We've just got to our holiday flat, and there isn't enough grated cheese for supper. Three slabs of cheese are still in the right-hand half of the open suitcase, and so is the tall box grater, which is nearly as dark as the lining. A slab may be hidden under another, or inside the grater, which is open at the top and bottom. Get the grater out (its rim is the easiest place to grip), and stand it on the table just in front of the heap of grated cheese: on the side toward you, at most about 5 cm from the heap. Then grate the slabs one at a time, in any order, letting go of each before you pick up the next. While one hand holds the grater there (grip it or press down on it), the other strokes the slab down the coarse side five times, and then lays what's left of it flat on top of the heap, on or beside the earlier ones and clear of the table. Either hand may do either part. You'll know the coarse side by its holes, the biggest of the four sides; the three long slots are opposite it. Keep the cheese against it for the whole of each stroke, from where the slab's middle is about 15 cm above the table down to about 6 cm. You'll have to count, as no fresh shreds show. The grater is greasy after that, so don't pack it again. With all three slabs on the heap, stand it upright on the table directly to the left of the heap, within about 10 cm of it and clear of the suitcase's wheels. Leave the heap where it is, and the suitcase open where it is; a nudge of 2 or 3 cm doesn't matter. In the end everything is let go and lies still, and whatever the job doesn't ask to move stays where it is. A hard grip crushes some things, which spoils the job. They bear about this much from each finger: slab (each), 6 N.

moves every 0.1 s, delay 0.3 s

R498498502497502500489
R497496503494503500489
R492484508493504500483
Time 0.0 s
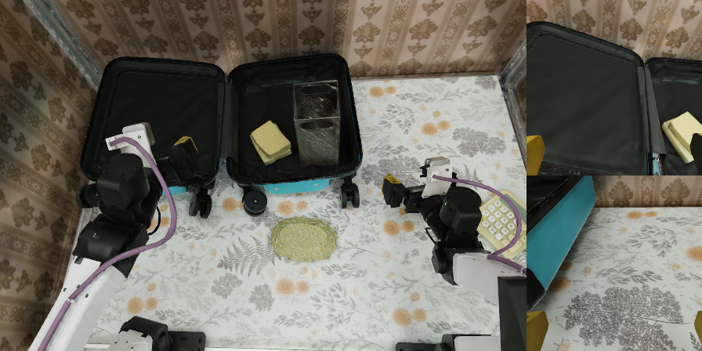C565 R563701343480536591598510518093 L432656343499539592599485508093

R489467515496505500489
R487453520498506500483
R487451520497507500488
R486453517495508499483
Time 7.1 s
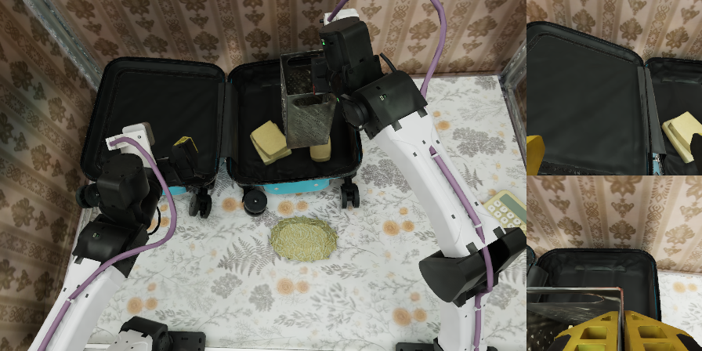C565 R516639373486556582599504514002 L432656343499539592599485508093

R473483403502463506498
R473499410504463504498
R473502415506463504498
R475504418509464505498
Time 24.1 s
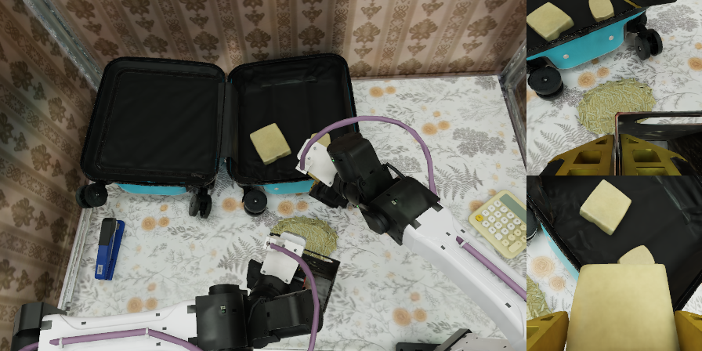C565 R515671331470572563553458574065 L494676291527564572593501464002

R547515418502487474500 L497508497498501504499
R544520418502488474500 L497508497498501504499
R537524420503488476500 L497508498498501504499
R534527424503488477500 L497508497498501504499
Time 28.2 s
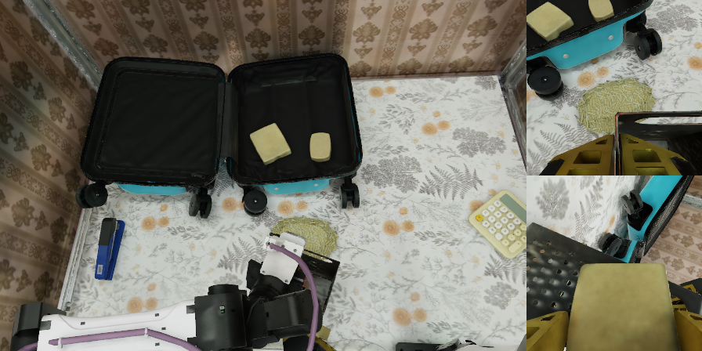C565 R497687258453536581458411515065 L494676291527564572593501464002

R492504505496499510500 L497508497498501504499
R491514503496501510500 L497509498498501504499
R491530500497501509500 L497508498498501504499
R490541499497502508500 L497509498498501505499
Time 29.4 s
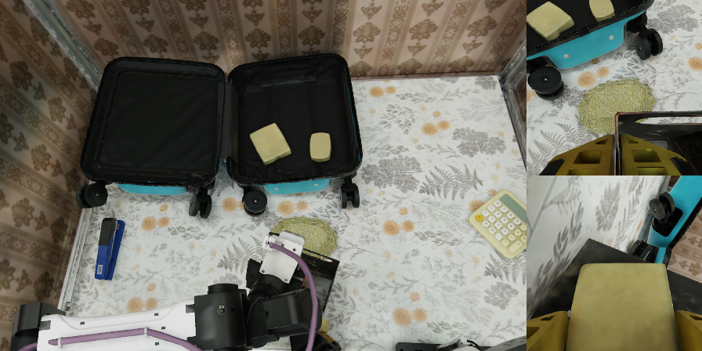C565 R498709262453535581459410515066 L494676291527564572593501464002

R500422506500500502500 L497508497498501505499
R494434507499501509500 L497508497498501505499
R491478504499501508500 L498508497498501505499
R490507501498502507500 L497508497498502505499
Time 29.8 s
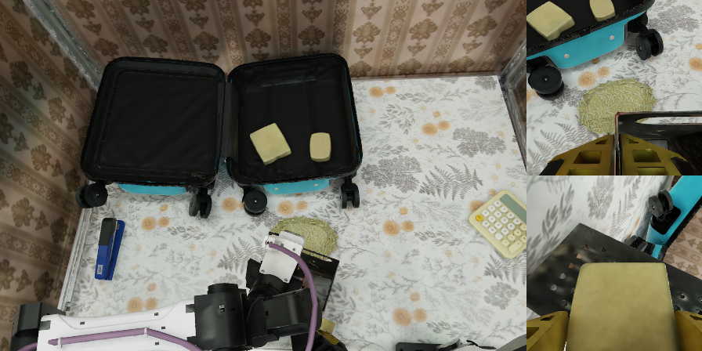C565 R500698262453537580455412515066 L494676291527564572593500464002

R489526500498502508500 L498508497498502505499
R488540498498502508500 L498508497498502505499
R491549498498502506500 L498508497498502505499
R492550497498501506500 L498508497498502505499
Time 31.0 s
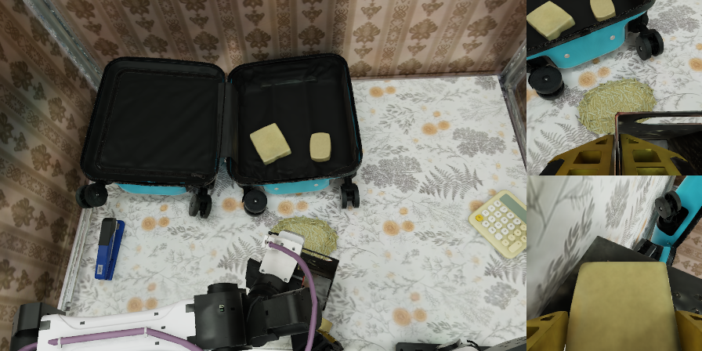C565 R500709262455537581455412515066 L494676292527564572594500465002

R492470495499501505500 L498508496498502505499
R495492495 L498508496499502505499
R497498496 L498508496498502505499
R495497496 L498508496498502505499
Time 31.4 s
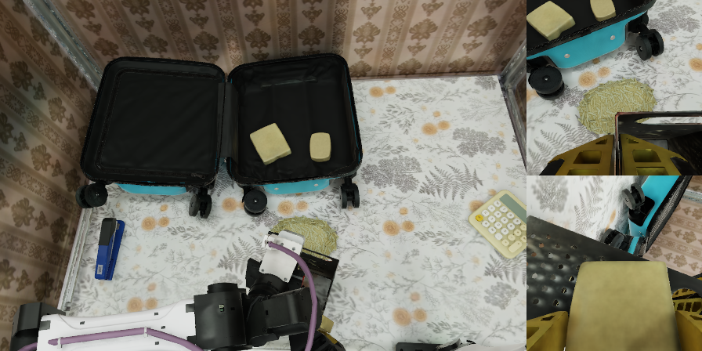C565 R499687262453535581460410515066 L494676292527564572594500465002

R493496495499500503500 L498508496498502505499
R492496495498500504500 L498508496498502505499
R492496495499499503500 L498508496498502505499
R494498496 L498508496498502505499
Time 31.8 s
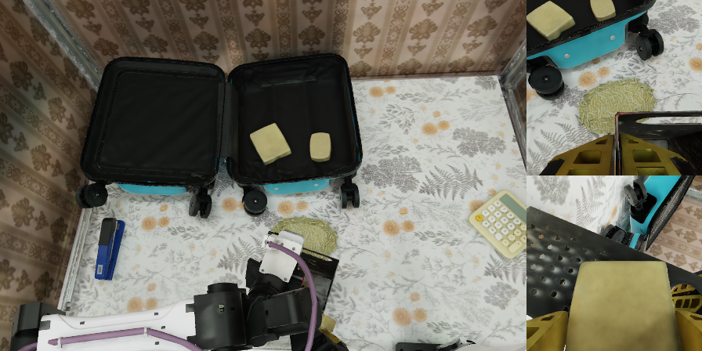C565 R500687262455535582457411515066 L494676292527564572594500465002

R496499497 L498508496498502505499
R497499498 L498508496498502505499
R497499498 L498508496499502505499
R497499498 L498508496498502505499
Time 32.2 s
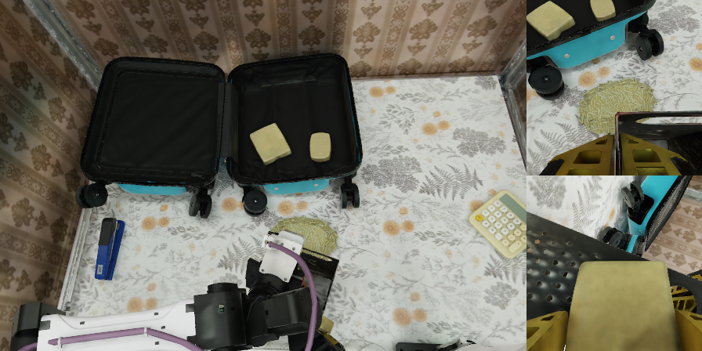C565 R499686261454535582459410516066 L494676292527564572594500465002

R498499499 L498508497498502505499
L498508496498502505499
L498508496499502505499
L498508496499502505499
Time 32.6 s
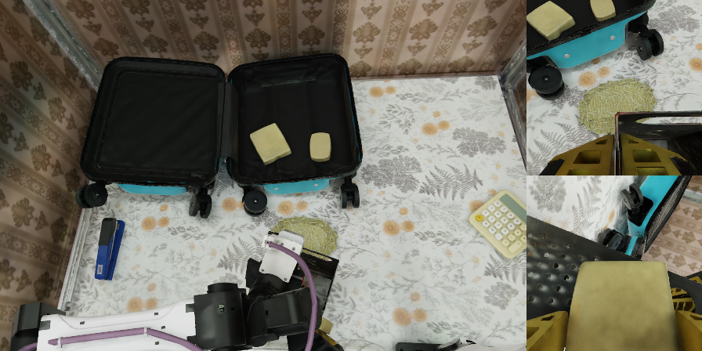C565 R498686261453535581460410516066 L494676292527564572594500465002

L498508496498502505499
L498508497498502505499
R500498508499500501500 L498508497499502505499
R500495515499500502500 L498508496499502505499
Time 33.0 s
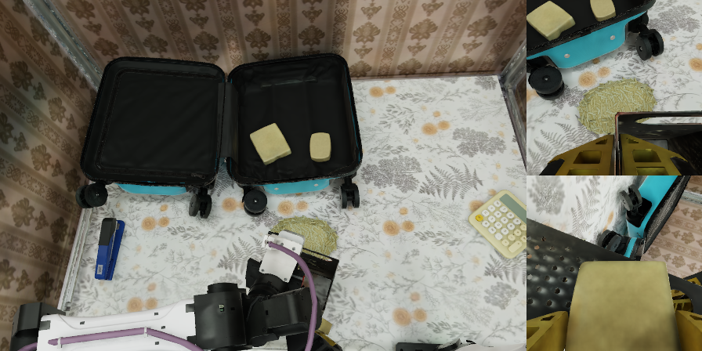C565 R498686261453535581460410516066 L494676292527564572594500465002

R500505513498500505500 L498508496498502505499
R501517510496501507500 L498508496498502505499
R499536501496500506500 L498508496498502505499
R497547499496500506500 L498508496499502505499
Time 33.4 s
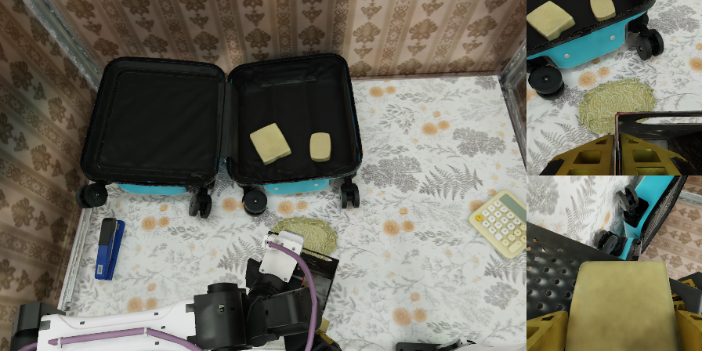C565 R497685262453533582461409515066 L494676292527564572594500465002

R499557499497500502500 L498508496498502505499
R501558499497500502500 L498508496498502505499
R506549501497501499500 L498508496498502505499
R512543504498501496500 L498508497499502505499
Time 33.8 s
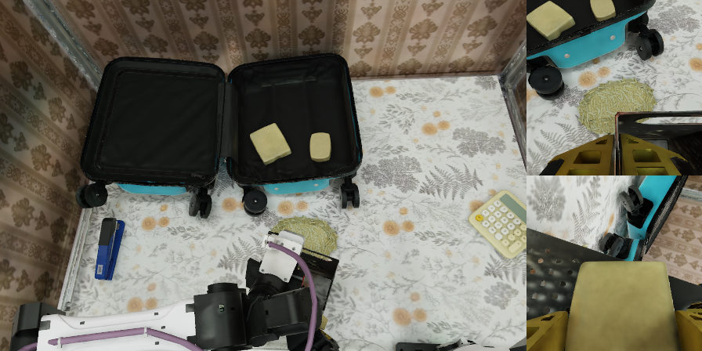C565 R496694263452532582464408515066 L494676292527564572594500465002

R517523502501501491500 L498508496499502505499
R522509500503500484500 L498508496498502505499
R520471503503500485500 L498508496498502505499
R515434506502499489500 L498508496498502505499
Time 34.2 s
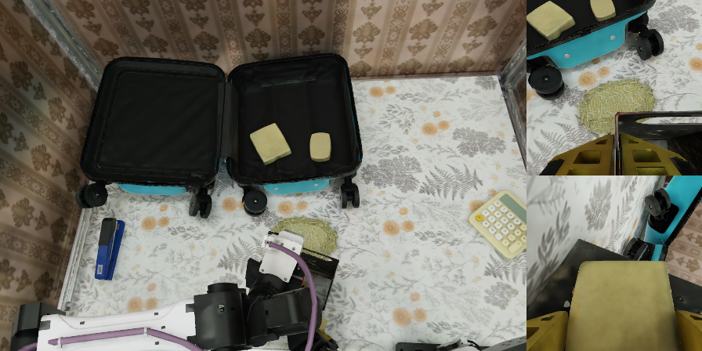C565 R497707264454533582460409514066 L494676292527564572594500465002

R507426509498500501500 L498508496498502505499
R502440510496501507500 L498508496499502505499
R502487509497501503500 L498508496499502505499
R501518506498501501500 L498508496498502505499
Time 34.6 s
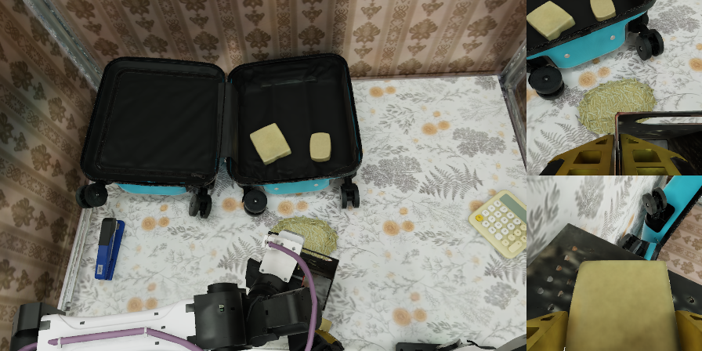C565 R498696262453535581457411513066 L494676292527564572594500465002

R499536502497501502500 L498508496498502505499
R498550500497501503500 L498508496498502505499
R499557500497500501500 L498508496499502505499
R501557500497500502500 L498508496499502505499
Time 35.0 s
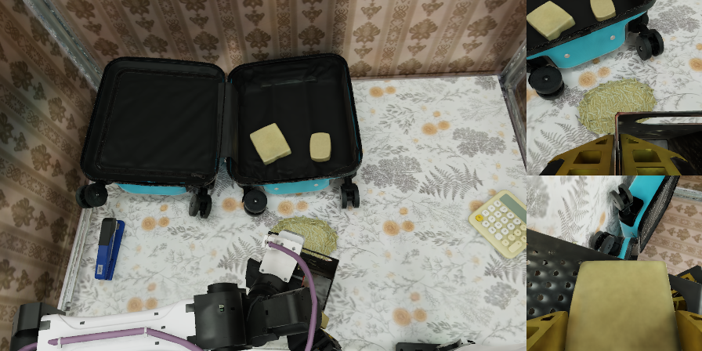C565 R497686263451532581466407516066 L494676292527564572594500465002

R506549502498501500500 L498508496498502505499
R511543503499502496500 L498508497498502505499
R516523501501501491500 L498508496499502505499
R521508500503501485500 L498508496498502505499
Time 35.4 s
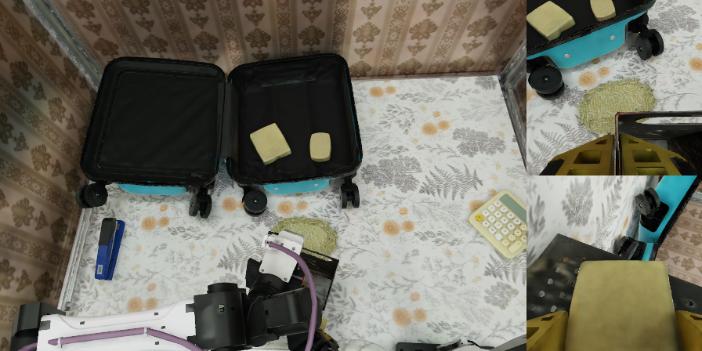C565 R497703264453533582461409514066 L494676292527564572594500465002

R520468503503500487500 L498508496498502505499
R515432507502499490500 L498508496498502505499
R507424510498500502500 L498508496499502505499
R501439510497501507500 L498508496499502505499
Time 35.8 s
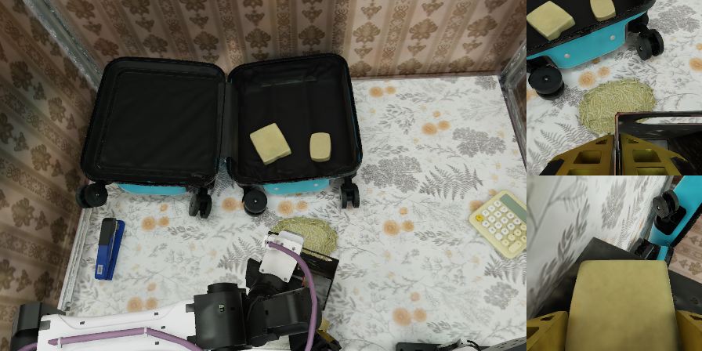C565 R499709263455536582454412513066 L494676292527564572594500465002

R502487509498501503500 L498508496498502505499
R501517505498501501500 L498508496498502505499
R499536502497501502500 L498508496499502505499
R498549501497501503500 L498508496499502505499
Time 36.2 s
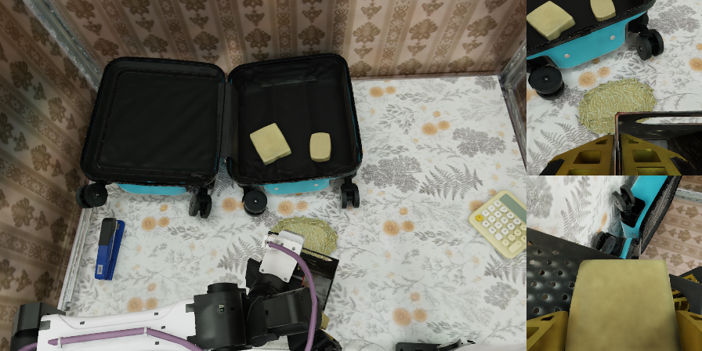C565 R497685263451532581466407516066 L494676292527564572594500465002

R500557501497501502500 L498508496498502505499
R501557501497501503500 L498508496498502505499
R507549502498502500500 L498508496498502505499
R513543504499502497500 L498508496498502505499
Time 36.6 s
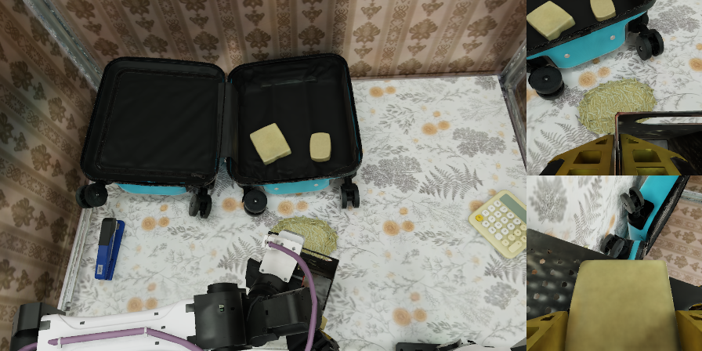C565 R496694263451533581464408515066 L494676292527564572594500465002

R507519497 L498508496499502505499
R502503489498501500500 L498508496499502505499
R501497490 L498508496498502505499
R502498494 L498508496498502505499
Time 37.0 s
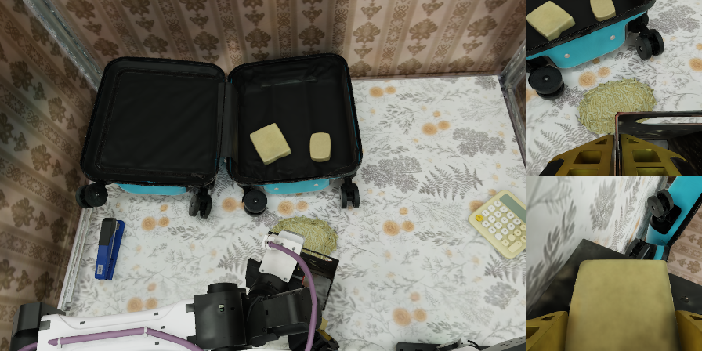C565 R497708264454534582460410515066 L494676292527564572594500465002

R508503502500502497500 L498508496499502505499
R511505504501501496500 L498508496499502505499
R509505504501501497500 L498508497498502505499
R508504504 L498508496498502505499
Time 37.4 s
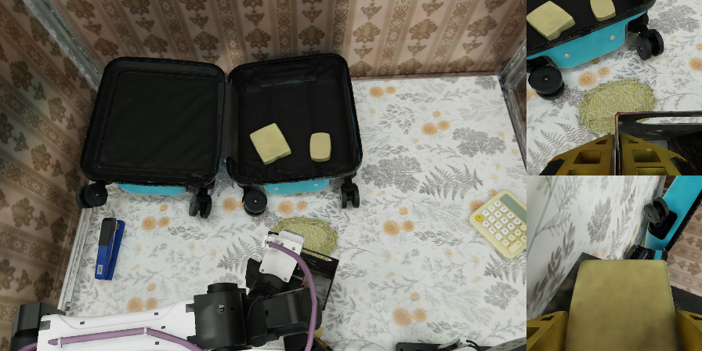C565 R495707260452534581462409516066 L494676292527564572594500465002

R508504503 L498508496499502505499
R507504503 L498508496499502505499
R506503503 L498508496498502505499
R505502502 L498508497498502505499
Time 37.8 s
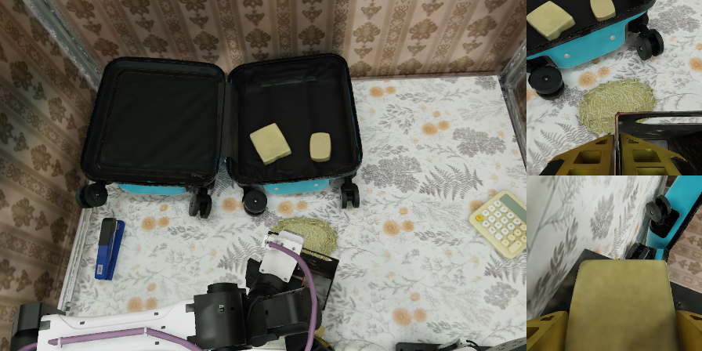C565 R496707260453535581461409516066 L494676292527564572594500465002

R503501501 L498508496499502505499
L498508496499502505499
L498508496498502505499
L498508496498502505499
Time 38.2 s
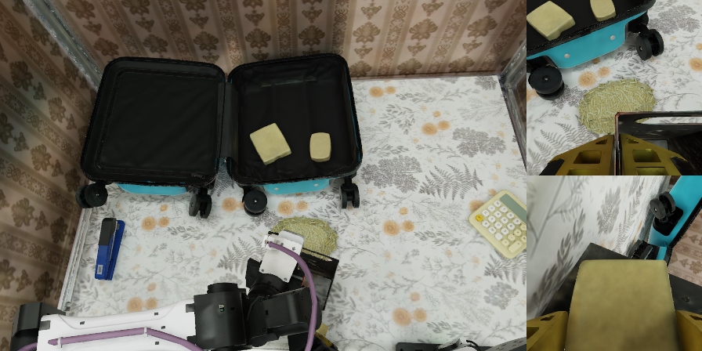C565 R498709261454535582459410516066 L494676292527564572594500465002

R503496499499500499500 L498508496499502505499
R506493497499499497500 L498508496499502505499
R508489493497498497500 L498508496498502505499
R508486487495497497500 L498508496498502505499
R509486483491497498500 L498508496499502505499
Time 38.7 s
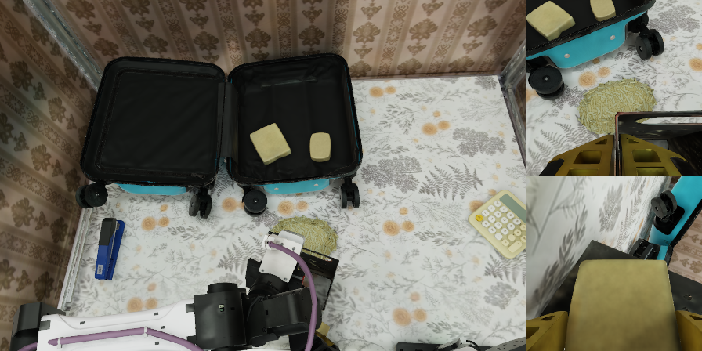C565 R499708261455535582459410516066 L494676292527564572594500465002

R510487479488496498500 L498508496499502505499
R514490477484496497500 L498508496498502505499
R520493477482496495500 L498508496498502505499
R527496478478498493500 L498508496499502505499
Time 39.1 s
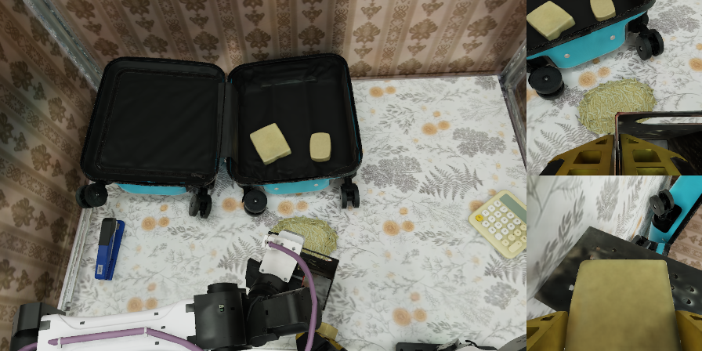C565 R502704258453538580458411517066 L494676292527564572594500465002

R533498479476498492500 L498508496499502505499
R542499484471500490500 L498508496498502505499
R549499488468500489500 L498508496498502505499
R547497499466502491500 L498508496499502505499
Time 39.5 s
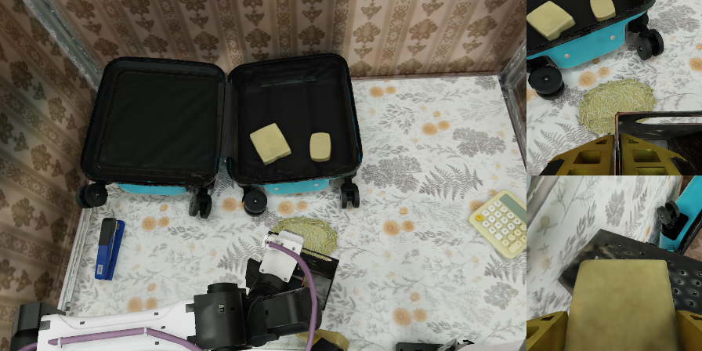C565 R508700252449549571457414529066 L494676292527564572594500465002

R544497506465503493500 L498508496499502505499
R534498518468507496500 L498508496498502505499
R527499523472507497500 L498508497498502505499
R517501521477505499500 L498508496499502505499
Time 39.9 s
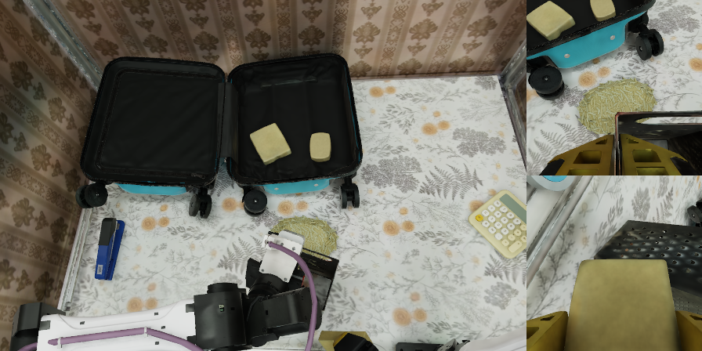C565 R519696251449568553459427554066 L494676292527564572594500465002

R509500516479502502500 L498508496499502505499
R500498512481498505500 L498508496498502505499
R494494512483497509500 L498508496498502505499
R487489513485495514500 L498508496499502505499
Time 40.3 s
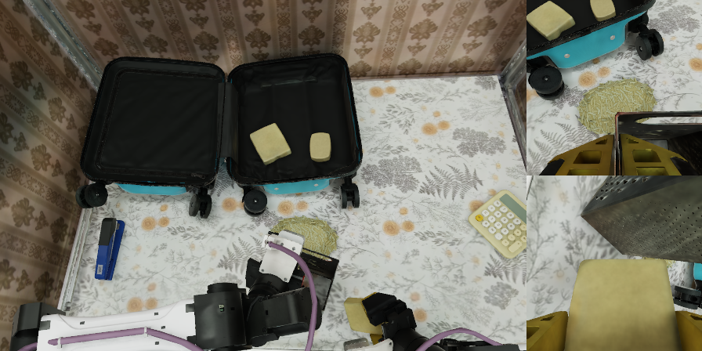C565 R531693265457577547478441578066 L494676292527564572594500465002

R480484516487494518500 L498508496499502505499
R474479522490492521500 L498508497498502505499
R469475527491491523500 L498508497498502505499
R466471536493490526500 L498508496499502505499
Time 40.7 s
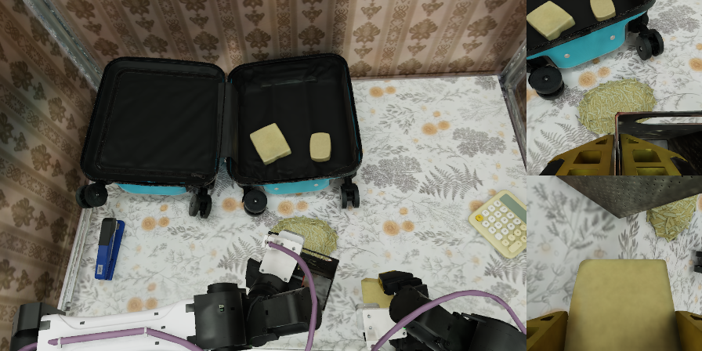C565 R539696274466584541493454588066 L494676292527564572594500465002

R464466544495490530500 L498508496499502505499
R455466555495490534500 L498508496498502505499
R447467563494489536500 L498508497498502505499
R431473561493486536500 L498508496499502505499
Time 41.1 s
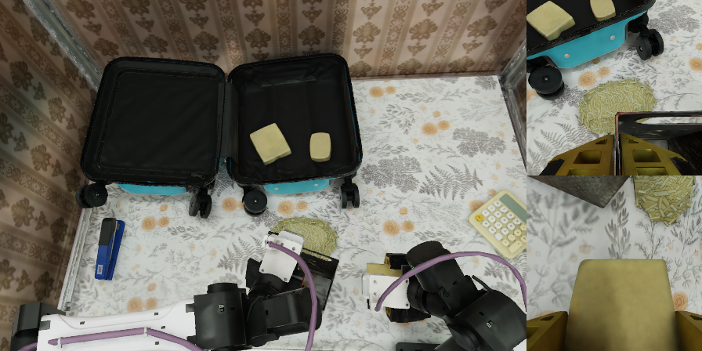C565 R541697282463587532507468595066 L494676292527564572594500465002

R420477557493484536500 L498508496499502505499
R415480546495484534500 L498508496498502505499
R413482537496484532500 L498508497498502505499
R418486526497485529500 L498508496499502505499
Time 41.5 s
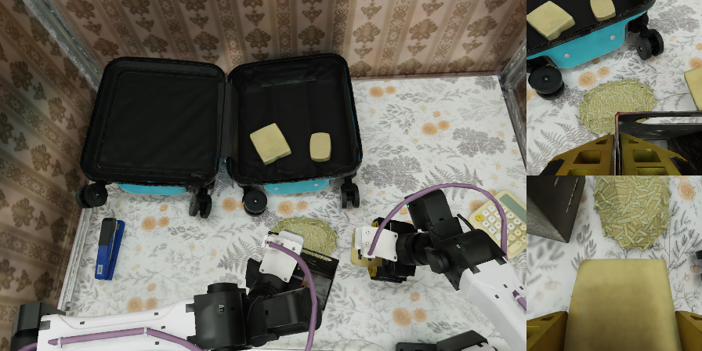C565 R533699299449584517513487598066 L494676292527564572594500465002

R425490519497487527500 L498508496499502505499
R437493513498488524500 L498508496498502505499
R447495509499489522500 L498508497499502505499
R458495505499491520500 L498508496499502505499
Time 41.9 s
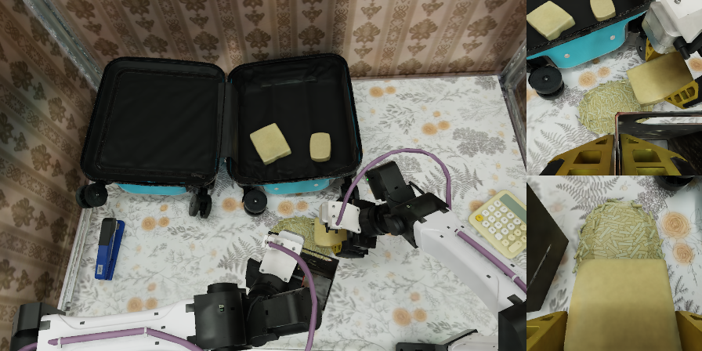C565 R515704309436577506505497600066 L494676292527564572594500465002

R466496503499491518500 L498508496499502505499
R471490501499492517500 L498508496499502505499
R476487499499492516500 L498508497498502505499
R477484497499492516500 L498508497498502505499
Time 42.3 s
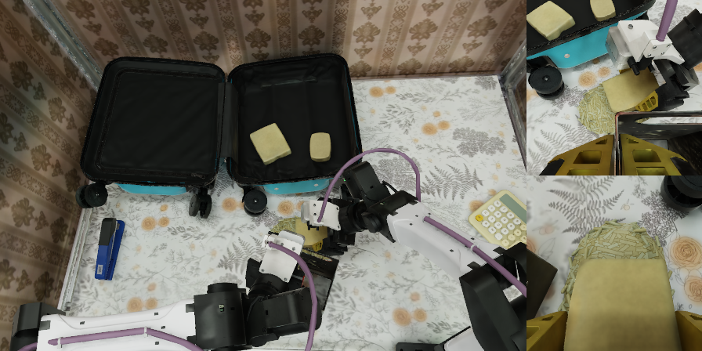C565 R506710311432574502502499600066 L494676292527564572594500465002

R478484496499492516500 L498508496499502505499
R479485495498492515500 L498508496499502505499
R479485494498491515500 L498508496499502505499
R481486493497492514500 L498508497498502505499
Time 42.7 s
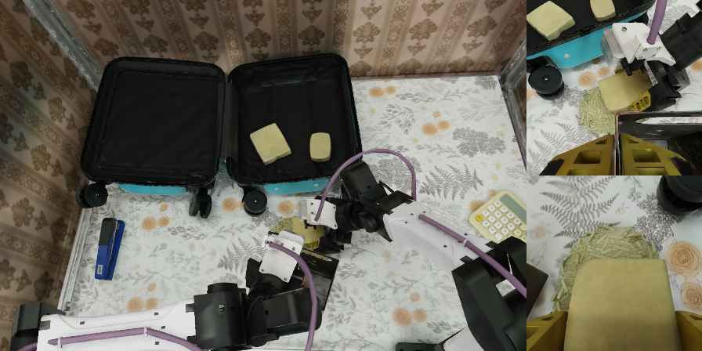C565 R505711313431573502502498600066 L494676292527564572594500465002

R484486493497493512500 L498508496498502505499
R487486494498494510500 L498508496499502505499
R490487495498495508500 L498508496499502505499
R492489496498496506500 L498508497499502505499
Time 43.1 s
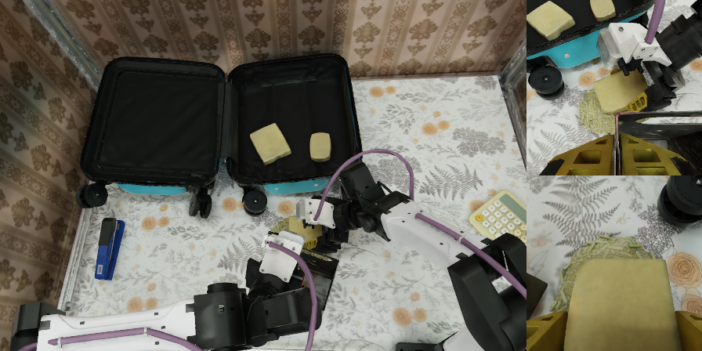C565 R502711313428569501499498600066 L494676292527564572594500465002

R495492497499497505500 L498508496499502505499
R498496497499498503500 L498508496498502505499
R500500498 L498508496498502505499
L498508497499502505499
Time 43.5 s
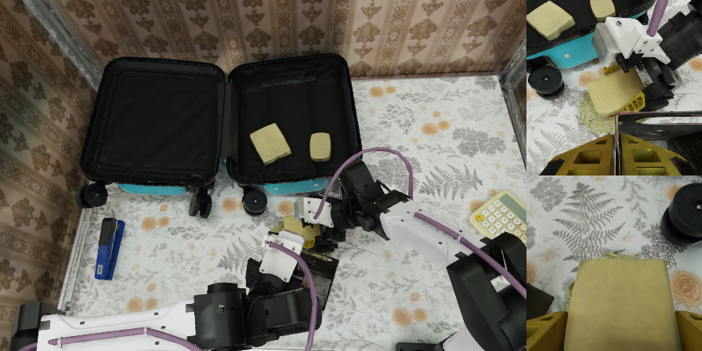C565 R500708312423564498496499600066 L494676292527564572594500465002

R502502500 L498508496499502505499
R502502500 L498508496499502505499
R502502500 L498508497498502505499
R502502500 L498508496498502505499
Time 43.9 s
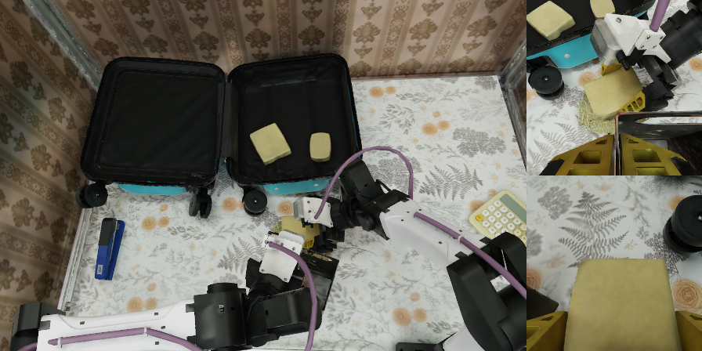C565 R499707311422562496495500600066 L494676292527564572594500465002

R502502500 L498508496499502505499
R502502500 L498508497499502505499
R501502500 L498508496498502505499
R501502500 L498508496499502505499
R501507500 L498508496499502505499
R501512500 L498508496498502505499
R501515500500501498500 L498508497499502505499
R502516499 L498508496499502505499
R503515499 L498508496499502505499
R503515499 L498508496498502505499
R503512499501501498513 L498508497499502505499
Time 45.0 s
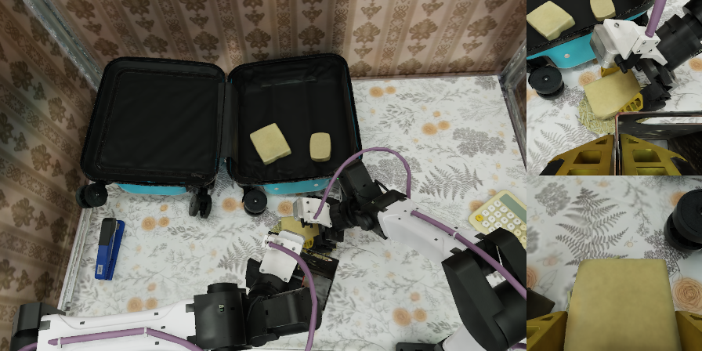C565 R499709312422562496494500600065 L494676292527564572594500465002

R503509499501501498513 L498508496499502505499
R503507499500501498508 L498508496499502505499
R504508497499501497500 L498508496498502505499
R505509496499501497500 L498508497499502505499
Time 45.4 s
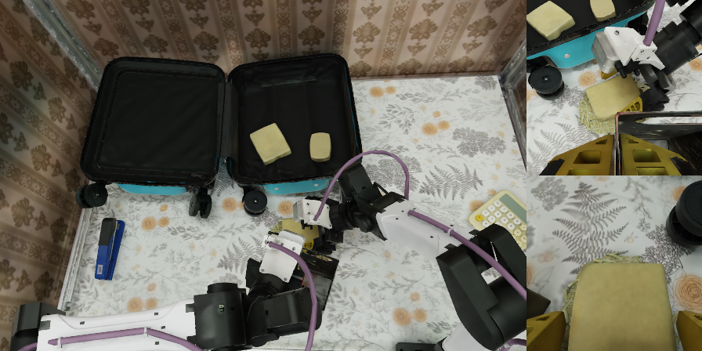C565 R498711312422562496494499600074 L494676292527564572594500465002

R505509496498501497500 L498508497499502505499
R505509496498501497500 L498508496499502505499
R504508496499501497500 L498508496498502505499
R503499499499501497500 L498508497498502505499
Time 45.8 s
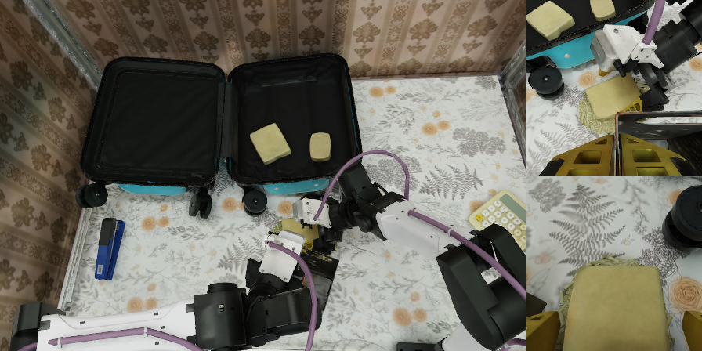C565 R498711313421562497494498600077 L494676292527564572594500465002

R502490502 L498508496499502505499
R512475502498504499500 L498508496499502505499
R523460502497506500500 L498508496499502505499
R537442504493519498500 L498508497499502505499
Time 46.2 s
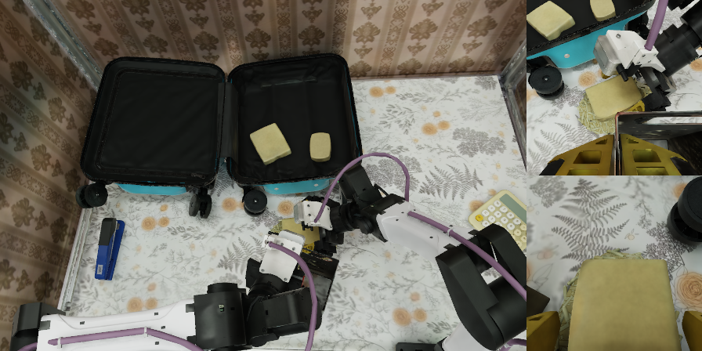C565 R499712312422563496495499600077 L494676292527564572594500465002

R547430507489530496500 L498508497499502505499
R531426517491537495500 L498508496498502505499
R514429527494541495500 L498508496498502505499
R495445545495542494500 L498508496499502505499
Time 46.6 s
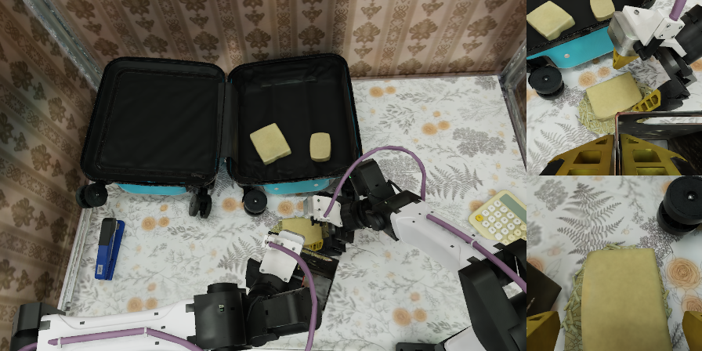C565 R506703312423564501504502600077 L494676292527564572594500465002

R484459555496543495500 L498508496499502505499
R479477566495544496515 L498508497499502505499
R477492574494546496515 L498508497498502505499
R476500578496545497508 L498508496499502505499
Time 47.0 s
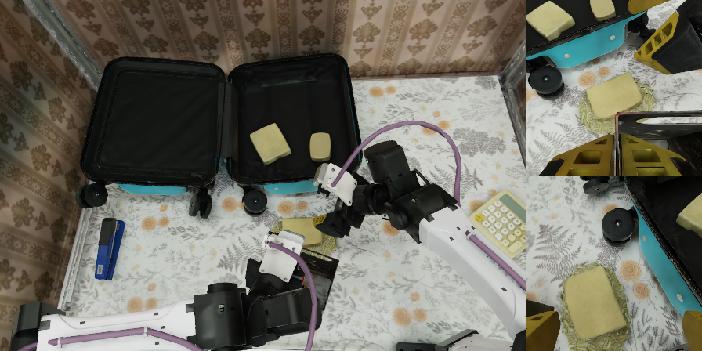C565 R509683321430566526537503593077 L494676292527564572594500465002

R475496578500544498500 L498508496499502505499
R476495571504540499500 L498508496499502505499
R477497565506537499500 L498508497498502505499
R479507550507529498500 L498508497498502505499
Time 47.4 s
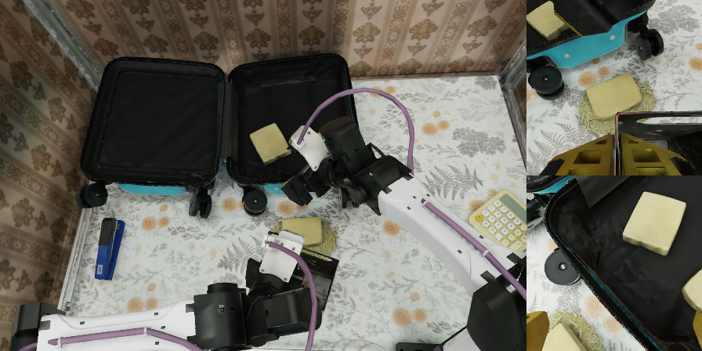C565 R499684341448574543568505573092 L494676292527564572594500465002

R480515540507523497500 L498508496499502505499
R485522526505516496500 L498508496499502505499
R487521521505511497500 L498508496499502505499
R493506516506508499500 L498508497499502505499
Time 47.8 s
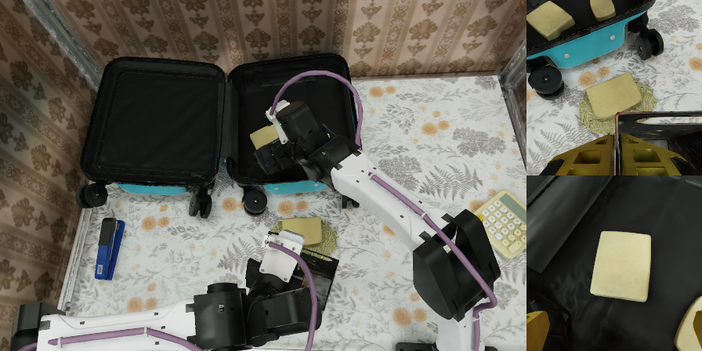C565 R489689359464573558586501552092 L494676292527564572594500465002

R495491516507507502500 L498508497499502505499
R496481515508506504500 L498508497498502505499
R495479515508506504500 L498508496499502505499
R495480514507505504500 L498508496499502505499
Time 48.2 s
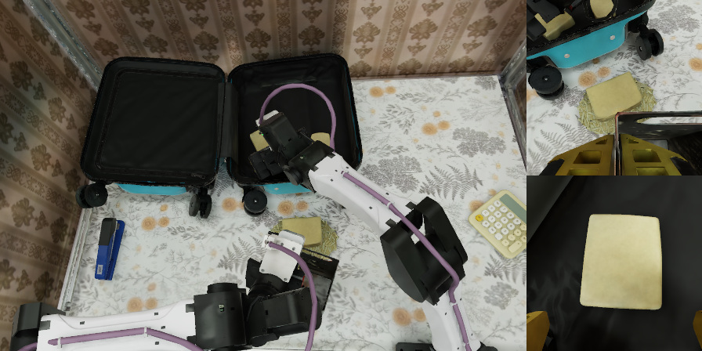C565 R486701361474577558589495546092 L494676292527564572594500465002

R495481513507505503500 L498508496499502505499
R495484510506504503500 L498508497499502505499
R497492506504503502500 L498508497498502505499
R499499502 L498508497498502505499
